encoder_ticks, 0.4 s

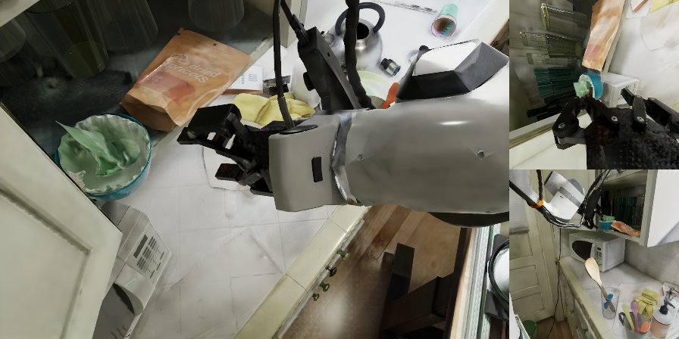R joints 0 -20 10 -140 -60 171 -21, 581 146 422, 83 -4 -56, -56 1 -83, 72. Camera 432 353 870, 17 -42 -89, -93 -36 0
2050,1817,2167,456,1361,3992,1810,72

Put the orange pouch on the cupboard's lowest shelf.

2060,1798,2192,448,1368,3967,1844,72
